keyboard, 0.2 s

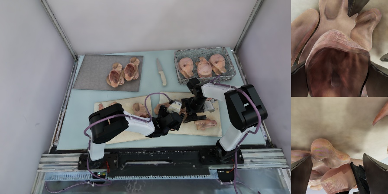R 160 907 439, -17 98 -6, 16 -4 -99, 83. L 89 903 422, 36 56 74, 89 3 -46, 76. Camera 931, -5 85 53, 100 6 0

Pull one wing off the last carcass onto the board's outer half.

R> a1 L> x22
